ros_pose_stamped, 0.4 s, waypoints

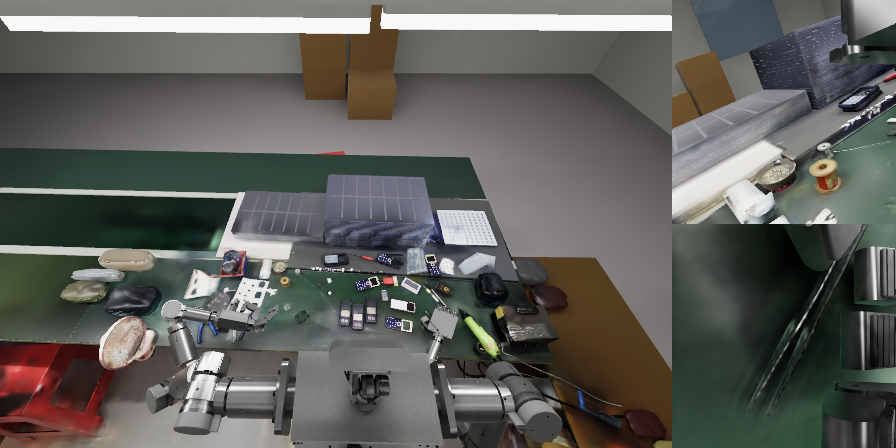R 342 -386 -23, 16 -9 -98, -50 85 -16, 4, tips -60 -82 122, -60 -95 119, -33 -100 106, -5 -90 64. L 362 426 119, 94 0 -35, 0 -100 1, 129, tips -62 47 147, -95 192 126, -74 219 119, -11 105 32. Camera -84 59 1220, 62 1 -78, 1 -100 -1
right_pose: {position: {x: 0.3419, y: -0.3856, z: -0.0231}, orientation: {x: -0.263, y: 0.960, z: -0.067, w: 0.065}}
right_gripper: {position: 0.0042}
right_thumb: {thumb_x: -0.0596, thumb_y: -0.0816, thumb_z: 0.1218}
right_index: {index_x: -0.0602, index_y: -0.0951, index_z: 0.1194}
right_middle: {middle_x: -0.0327, middle_y: -0.1001, middle_z: 0.1057}
right_ring: {ring_x: -0.0055, ring_y: -0.0899, ring_z: 0.0640}
left_pose: {position: {x: 0.3621, y: 0.4262, z: 0.1193}, orientation: {x: 0.820, y: 0.005, z: 0.572, w: 0.005}}
left_gripper: {position: 0.1290}
left_thumb: {thumb_x: -0.0618, thumb_y: 0.0470, thumb_z: 0.1467}
left_index: {index_x: -0.0947, index_y: 0.1919, index_z: 0.1261}
left_middle: {middle_x: -0.0736, middle_y: 0.2186, middle_z: 0.1191}
left_ring: {ring_x: -0.0110, ring_y: 0.1048, ring_z: 0.0323}

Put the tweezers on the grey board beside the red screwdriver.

right_pose: {position: {x: 0.3402, y: -0.3877, z: -0.0098}, orientation: {x: -0.263, y: 0.960, z: -0.071, w: 0.060}}
right_gripper: {position: 0.0028}
right_thumb: {thumb_x: -0.0600, thumb_y: -0.0810, thumb_z: 0.1225}
right_middle: {middle_x: -0.0329, middle_y: -0.1011, middle_z: 0.1070}
right_ring: {ring_x: -0.0055, ring_y: -0.0898, ring_z: 0.0638}
left_pose: {position: {x: 0.3621, y: 0.4261, z: 0.1192}, orientation: {x: 0.820, y: 0.005, z: 0.572, w: 0.005}}
left_thumb: {thumb_x: -0.0617, thumb_y: 0.0470, thumb_z: 0.1466}
